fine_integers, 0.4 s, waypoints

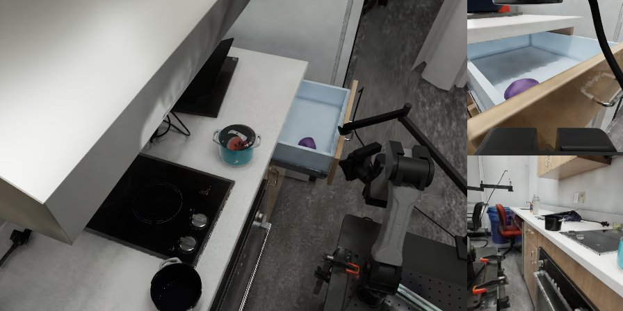R 275 -383 -116, 88 -43 -20, -44 -90 -1, 0. Camera 68 515 883, 40 -52 -75, -79 -61 0
27547,-38299,-11620,21743,-5112,17822,0

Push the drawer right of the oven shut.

30640,-37359,-12461,21644,-4870,18236,0
